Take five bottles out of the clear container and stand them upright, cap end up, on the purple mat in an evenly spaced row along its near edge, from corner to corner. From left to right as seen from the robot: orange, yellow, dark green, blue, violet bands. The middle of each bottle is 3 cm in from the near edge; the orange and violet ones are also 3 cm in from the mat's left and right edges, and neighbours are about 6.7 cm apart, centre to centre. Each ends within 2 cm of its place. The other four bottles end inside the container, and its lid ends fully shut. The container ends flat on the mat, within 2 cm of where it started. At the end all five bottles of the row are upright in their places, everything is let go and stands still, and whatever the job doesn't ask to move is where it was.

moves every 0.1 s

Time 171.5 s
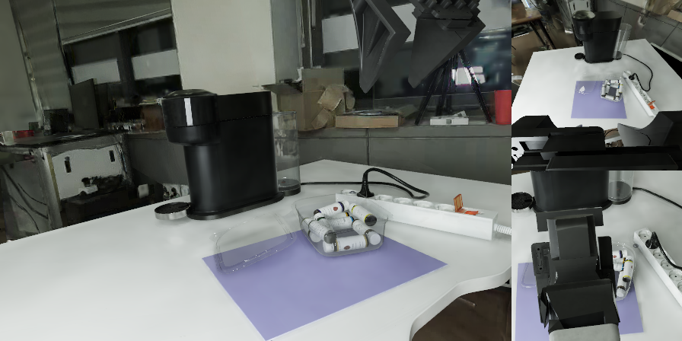C512 R543503348465564568589500546073

R502500515504503495462
R505501530507507491462
R506501537508508489475
R507514543506509485500
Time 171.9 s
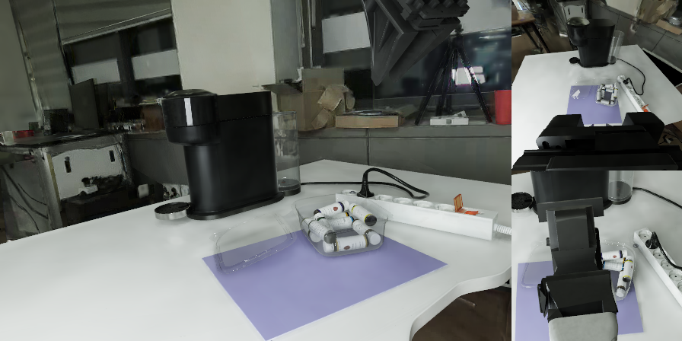C512 R543501355472562574591494541031

R509524542503510482510
R509526538502509482500
R511528538501509482500
R513526539502510481500
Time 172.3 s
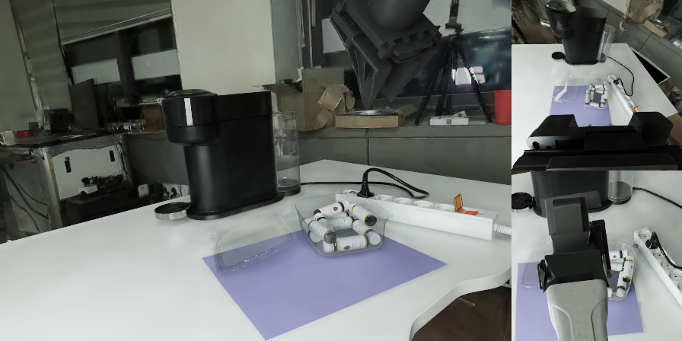C512 R545508366487564576592480533035

R513524539502509482500
R512527539502509482500
R512529539501509481500
R511527536501509483500
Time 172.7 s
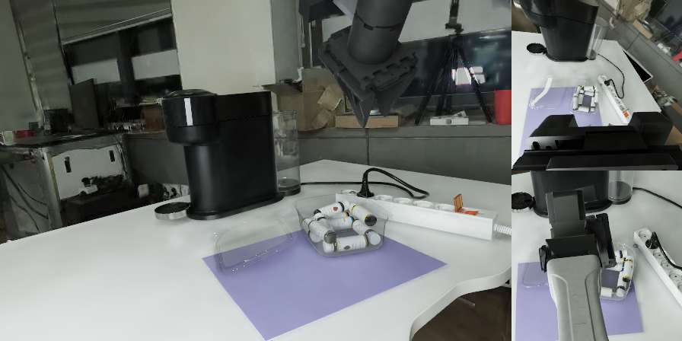C512 R547515377503564577590466525035

R512529537500508483500
R513529537500508483500
R512527535500507484500
R513531534499508483500
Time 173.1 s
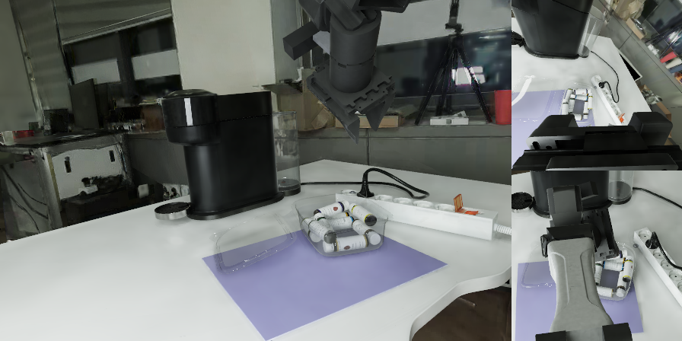C512 R548522388515562577587454520035

R517533534498509482500
R517531530498509483500
R519534528497510480500
R520535527496511477500
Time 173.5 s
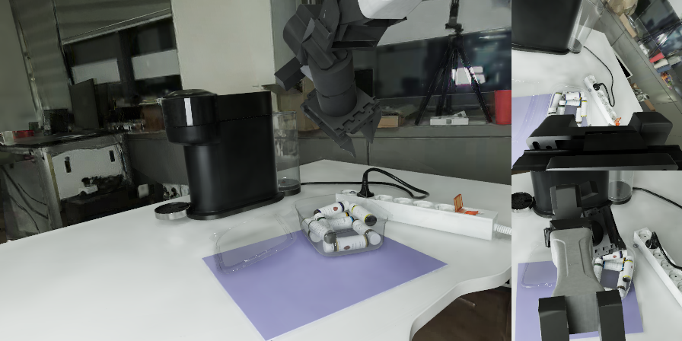C512 R550529398529558576581443513035

R517536528496511476500
R517538522494510477500
R517533510493508481500
R516531502492506484500
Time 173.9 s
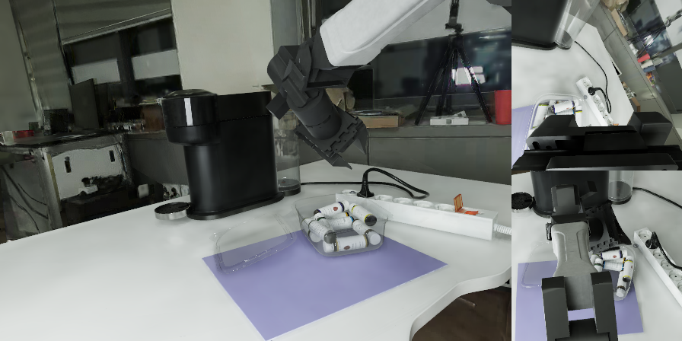C512 R551536408543552574573432506035

R514528498492504487500
R512529499492503489500
R511528497491502490500
R510529495491502491500
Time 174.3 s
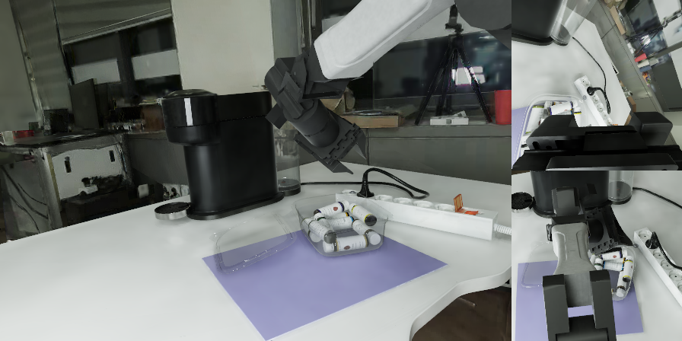C512 R551539409546551573570429505035

R510529493491502492500
R510527493491501493500
R510528492491501493500
R509529491490500494500
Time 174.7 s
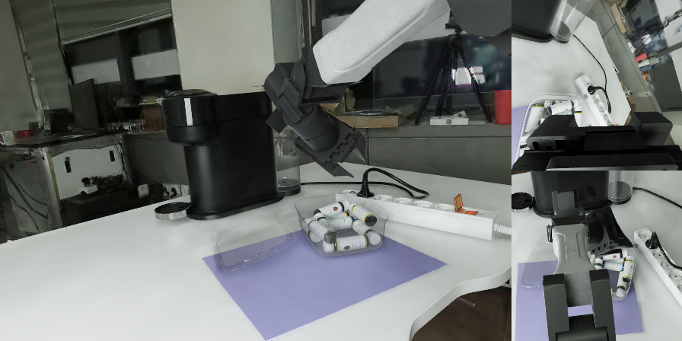C512 R552540409547551572569428506035

R509531489489500494500
R509532489489500494500
R509532489489500494500
R509532489489500494500
R509531489489500494500
R509531489489500494500
R509528490490500495500
R507519492493500496500
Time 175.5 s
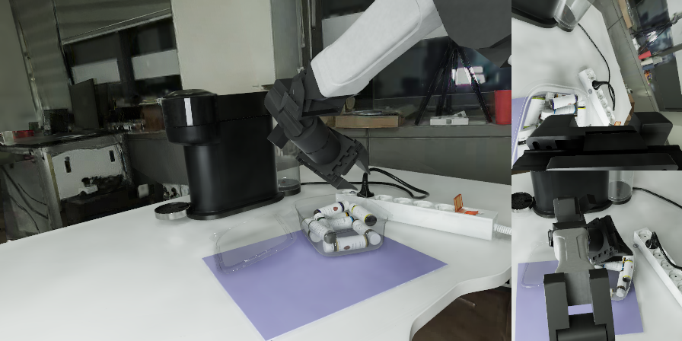C512 R553546407549554569567426511035

R505508496497500498500
hold
R499497502
R499497502
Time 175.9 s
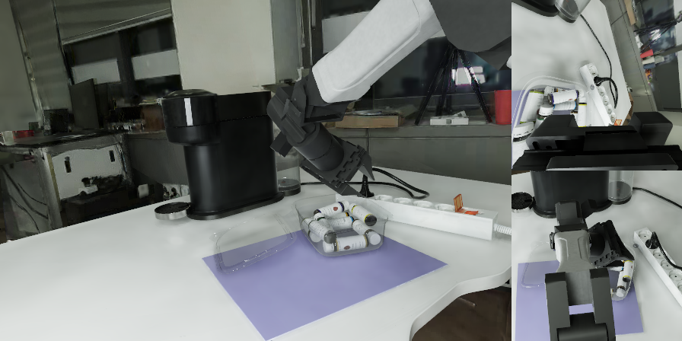C512 R554549406550556566565425514035

R499497502
R499497502
R498496502
R498495503
R498496503
R498496502
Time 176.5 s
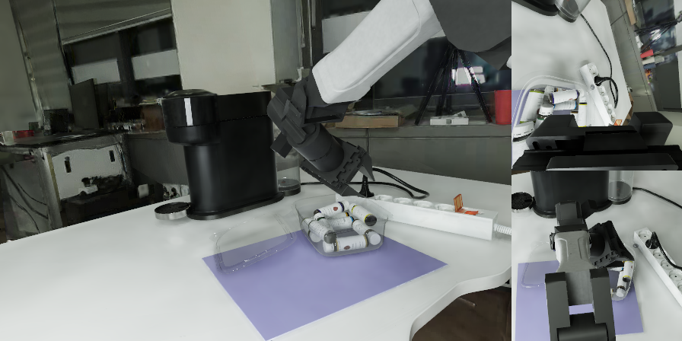C512 R554549406550556566565425514035

R499496502
R499496501
R500497501
R500497500
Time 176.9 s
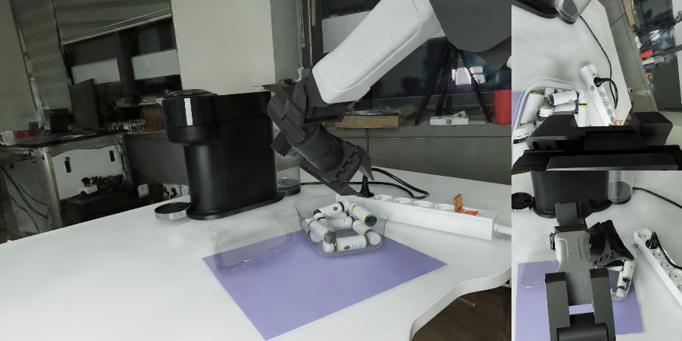C512 R554549406550555567565425513035

R500497500
R500497500
R500497500
R500497500
R500497500
R499497503
R499497506500501499500
R498497506
R498499508500501498500
R500509506497502496500
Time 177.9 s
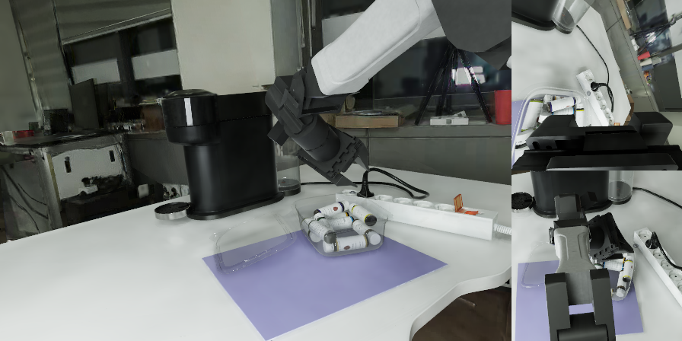C512 R553545409549553569567426510035

R502516502495502495500
R503521501494502494500
R504522500494502493500
R504520500495502494500
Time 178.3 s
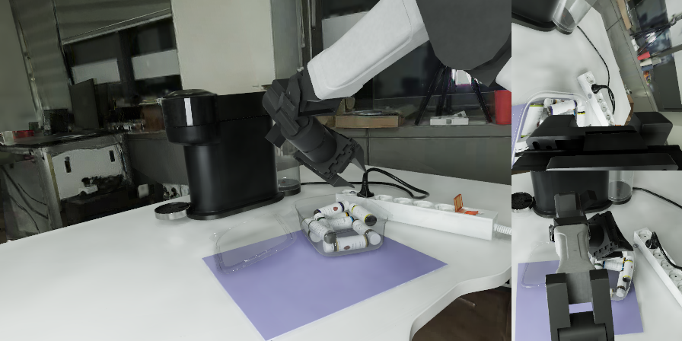C512 R552546411550553569566426510035

R503518501495502495500
R502518501496502495500
R501518503496502496500
R502520502496501496500
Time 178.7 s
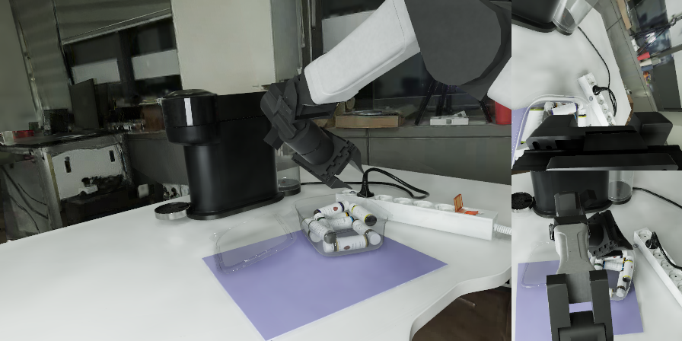C512 R551547413550553569566425510035

R501521502496501496500
R501520502497501496500
R501521502497501496500
R503522499496501496500
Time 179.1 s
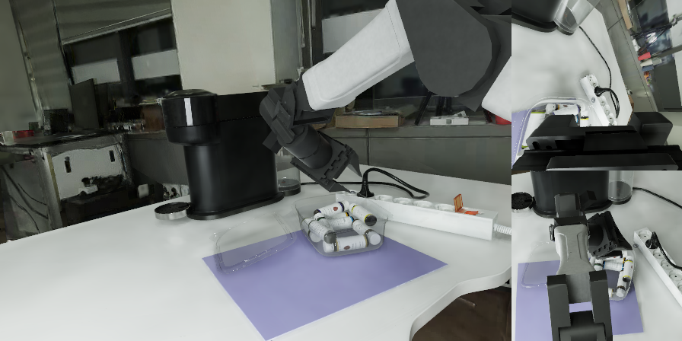C512 R551549414550553568566425510035

R503523499497501496500
R503521499497501496500
R503523499497501497500
R503526499497501497500
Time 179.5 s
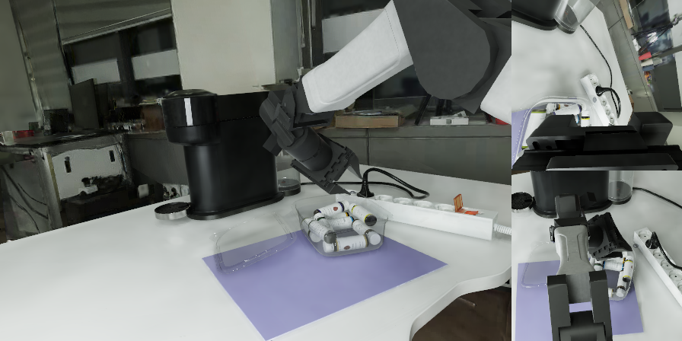C512 R551550414550553568565425510035

R503526499497501497500
R503528499497501497500
R503530498497501497500
R503530498497501496500
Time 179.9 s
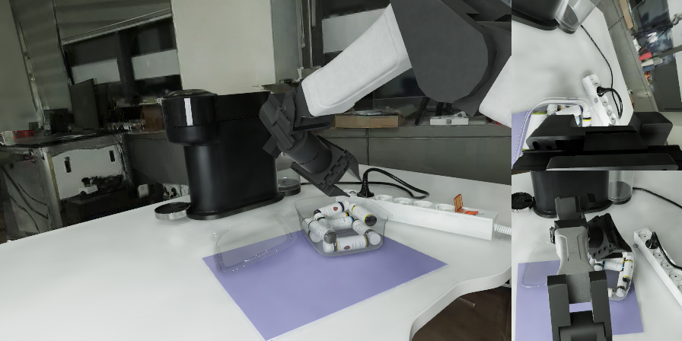C512 R551552414550553568566425510035

R504531497497501496500
R504532497497501496500
R504530497497501496500
R504529497497501496500
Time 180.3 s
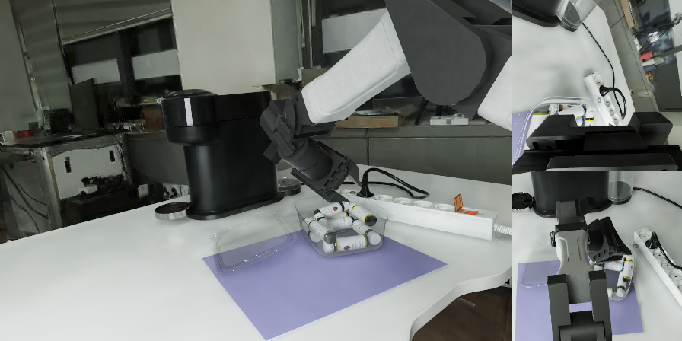C512 R551554414550553569566425510035

R504530497496501496500
R504529496496501496500
R505530495495501496500
R505529494495501496500
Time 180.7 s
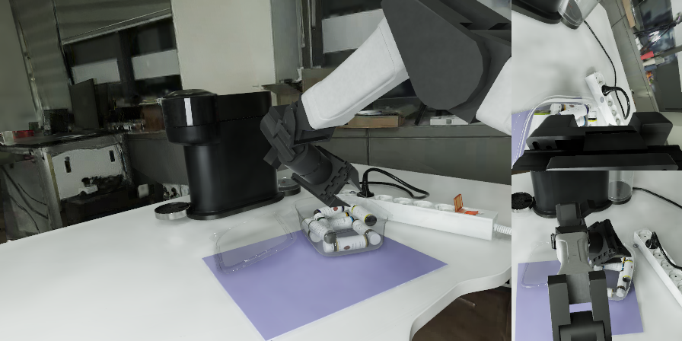C512 R551557414550553568565425510035

R506530493495501495500
R506532493494501495500
R506533492494501495500
R506531493494501495500
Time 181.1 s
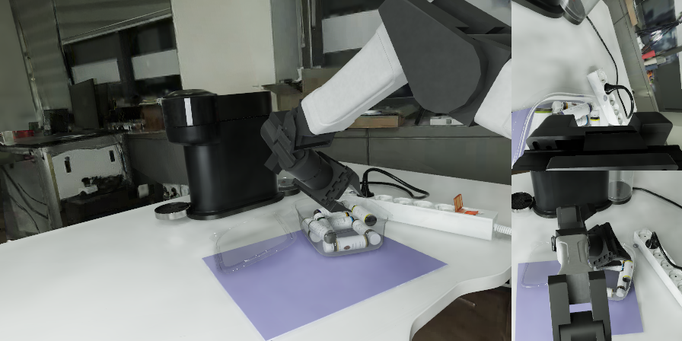C512 R551559413551554567565425512035

R506530493494501495500
R506529493495501495500
R506529493495501495500
R506529493494501495500
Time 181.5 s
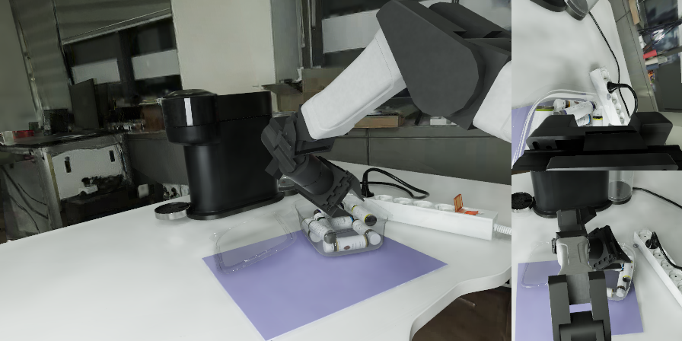C512 R551562413551555566564424513035

R506530493494501495500
R506530493494501495500
R506528493495501495500
R506529492494501495500
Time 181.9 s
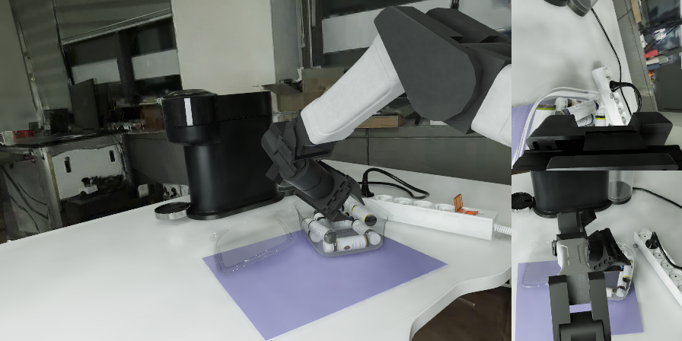C512 R552563412552555566563424514035

R506530492494501495500
R507533491494501495500
R507536491493501495500
R500500500500500500500
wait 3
R504512498498500499500
R507521496496500498500
R509526495495500498493
R510530493494500497493
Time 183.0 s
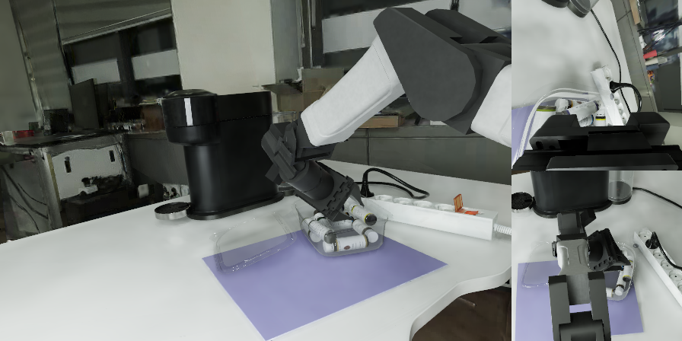C512 R552564413552554566563423513028

R512533491492500497494
R513537490491501497500
R514539489491501497484
R514541488490501497484
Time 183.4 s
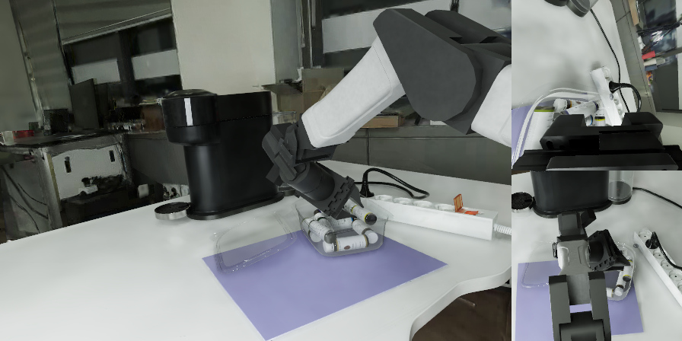C512 R552564413552553567562423513020

R512540489491501498490
R511538489491501498491
R508524492494501499491
R505510495497501501491
R502496499500501502490
R498482502502501504490
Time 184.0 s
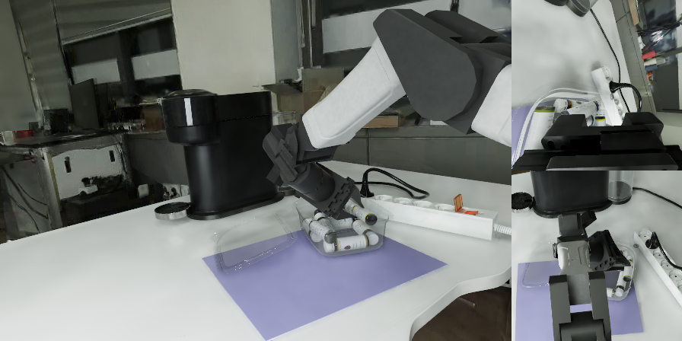C512 R552564413552553567562423513019

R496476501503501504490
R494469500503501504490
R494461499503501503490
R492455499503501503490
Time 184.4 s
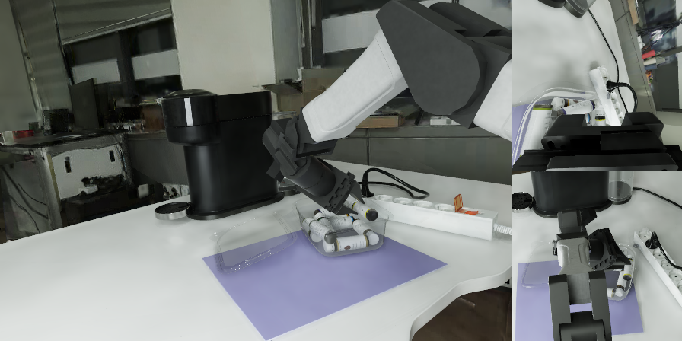C512 R552561412552553566562423513019

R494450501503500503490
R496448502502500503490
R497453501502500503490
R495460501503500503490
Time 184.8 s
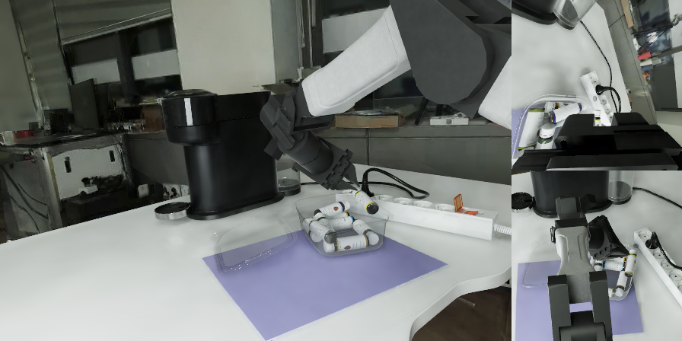C512 R552550414552553567564424511004

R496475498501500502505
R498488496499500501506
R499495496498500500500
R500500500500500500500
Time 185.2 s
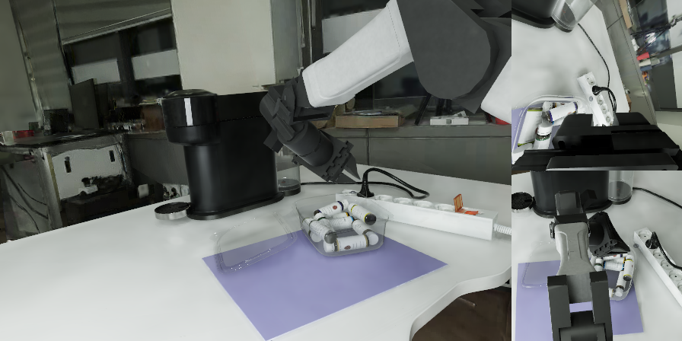C512 R552547413552553567563423511008

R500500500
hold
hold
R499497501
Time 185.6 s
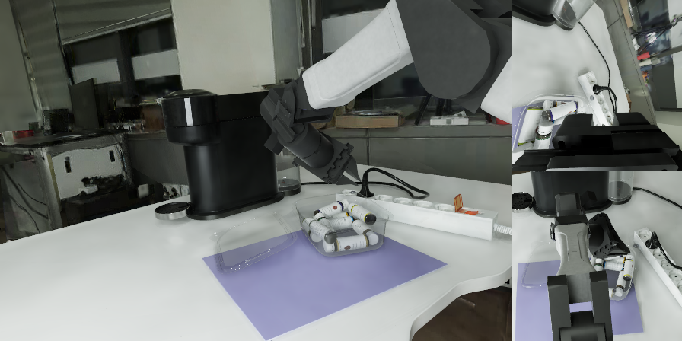C512 R552548413552553567563423511008

R499497501
R499497501
R499479499507497502528
R499461498514494503528
